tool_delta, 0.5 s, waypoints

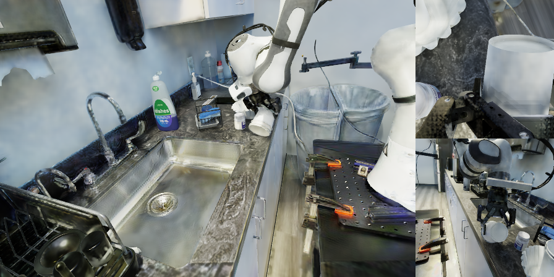R 193 357 786, 33 87 36, 77 -3 -63, 75. Camera 431, -7 48 88, 99 14 0

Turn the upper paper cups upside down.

R484495465503562501499
